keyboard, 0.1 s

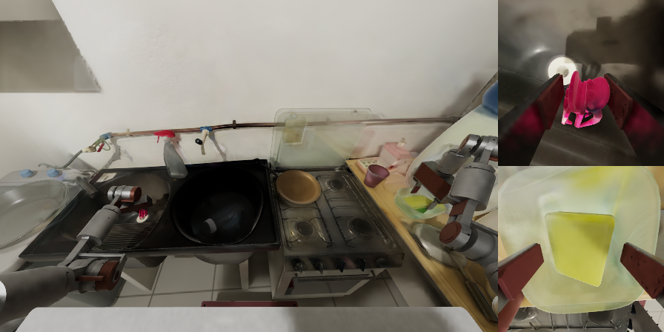R 770 611 470, 15 99 0, 0 0 -100, 83. L -625 849 576, -14 93 35, 94 1 35, 40. Base. Camera 753, 0 66 75, 100 0 0

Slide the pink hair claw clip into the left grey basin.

R> d1 f6 L> a4 f15 w7 x6
